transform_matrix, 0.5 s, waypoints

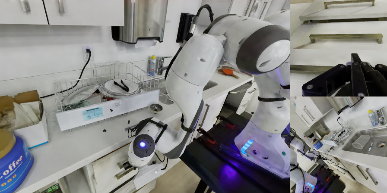R 326 435 15, 38 -20 -91, 15 98 -15, 0. Camera -31 704 675, 66 -55 -50, -61 -79 7
matrix: -0.915 0.151 0.375 0.326 0.080 0.977 -0.197 0.435 -0.396 -0.150 -0.906 0.015; gripper: 0.000

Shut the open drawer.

matrix: -0.907 0.130 0.400 0.382 0.045 0.976 -0.215 0.437 -0.418 -0.177 -0.891 0.014
